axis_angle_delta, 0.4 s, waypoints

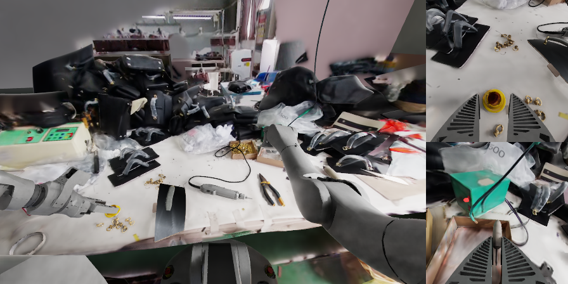R 538 -342 52, 65 -43 -63, -42 -89 18, 17. L 195 421 39, 51 -25 -82, -43 -90 1, 64. Base. Camera -238 23 581, 86 0 -51, 0 -100 -1

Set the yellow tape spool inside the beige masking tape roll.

right position: -0.1 -0.1 -1.5; rotation: 0.12 0.97 0.20 0.1; gripper: 3.2
left position: 0.6 0.0 -0.7; rotation: 0.47 -0.86 0.21 0.6; gripper: 5.3
base: 0.0 0.0 0.0
